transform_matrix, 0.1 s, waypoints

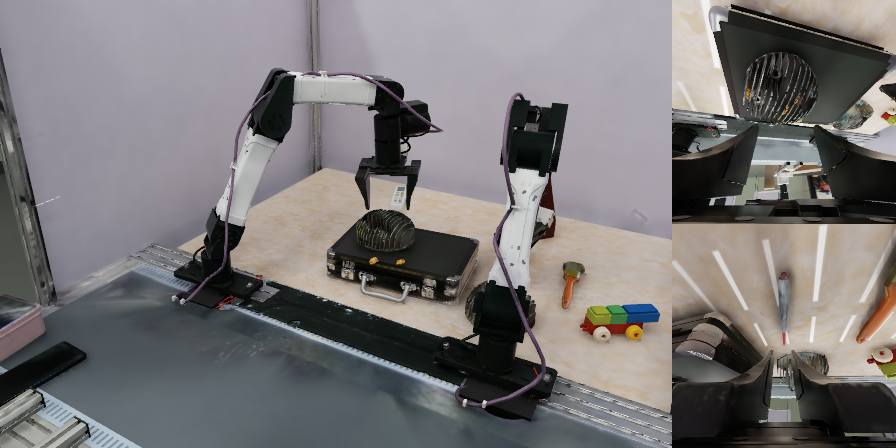R 329 -243 49, 0 4 -100, -19 -98 -4, 29. L 273 27 160, 7 -6 -100, 29 -95 8, 84. Camera -836 -459 670, 79 44 -42, 49 -87 0
right matrix: 0.982 -0.189 0.005 0.329 -0.189 -0.981 0.037 -0.243 -0.002 -0.037 -0.999 0.049; gripper: 0.029
left matrix: 0.953 0.295 0.067 0.273 0.299 -0.952 -0.063 0.027 0.045 0.080 -0.996 0.160; gripper: 0.084

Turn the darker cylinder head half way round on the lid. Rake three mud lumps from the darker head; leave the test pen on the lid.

right matrix: 0.984 -0.180 -0.014 0.326 -0.179 -0.983 0.025 -0.243 -0.018 -0.022 -1.000 0.049; gripper: 0.028
left matrix: 0.953 0.295 0.064 0.273 0.299 -0.953 -0.059 0.027 0.043 0.076 -0.996 0.159
